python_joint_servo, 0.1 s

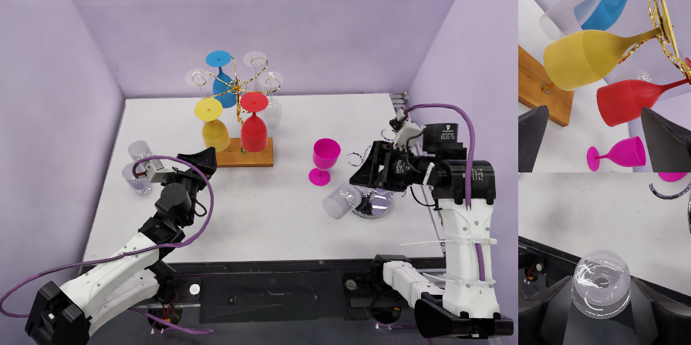R joints -3 55 82 -79 -32 9, 173 -217 315, 56 50 -66, 16 -85 -51, 56. L joints -37 45 21 22 -36 -60, 293 181 247, 100 -1 -1, 0 -52 86, 90. Camera -204 25 954, 53 0 -84, -2 -100 -2
right.servo_j([-0.053, 0.966, 1.429, -1.370, -0.556, 0.163])
right.gripper.move(0.056)
left.servo_j([-0.640, 0.778, 0.363, 0.391, -0.628, -1.045])
left.gripper.move(0.090)

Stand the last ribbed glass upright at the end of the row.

right.servo_j([0.008, 1.025, 1.405, -1.119, -0.662, 0.398])
right.gripper.move(0.016)
left.servo_j([-0.758, 0.821, 0.345, 0.514, -0.726, -1.168])
